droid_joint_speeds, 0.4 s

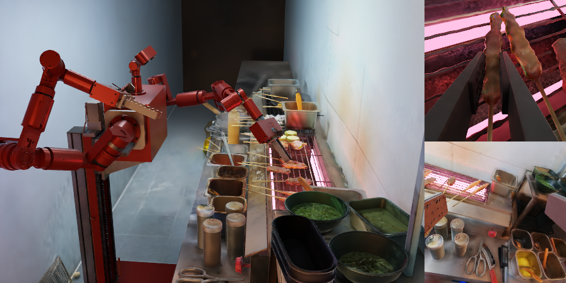R joints 138 33 -45 -106 125 100 20, 181 -484 531, 93 -2 -38, 10 -96 27, 94. L joints -15 109 6 -52 -77 56 -60, 588 -88 252, 59 -39 -70, -41 -90 16, 12. Camera 477 -1712 904, -10 93 -34, 99 11 0

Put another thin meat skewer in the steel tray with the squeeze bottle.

[0.00, 0.00, 0.00, 0.00, 0.00, 0.00, 0.00, 0.00, 0.00, 0.00, 0.00, 0.00, 0.00, -0.01, 0.00, 0.93]
